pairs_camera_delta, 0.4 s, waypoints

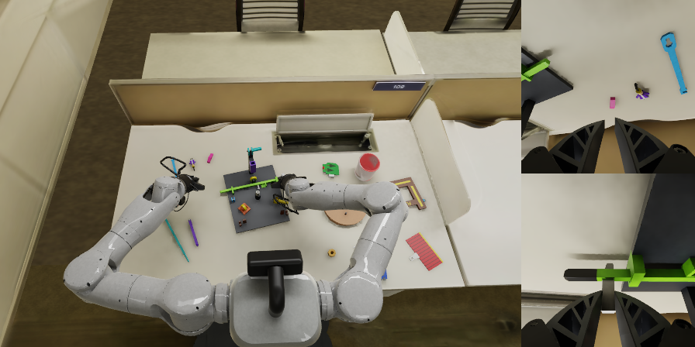R 100 9 1387, -18 -24 96, -97 22 -12, 11. L -270 19 1286, 16 -18 97, -97 -23 12, 20. Camera 1272, 1 -48 -87

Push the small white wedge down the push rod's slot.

R: position x=-1 y=+1 z=+3 rotation rx=+0.2 ry=-0.1 rz=+0.0 grip=-6 | L: position x=+0 y=+0 z=+0 grip=+1
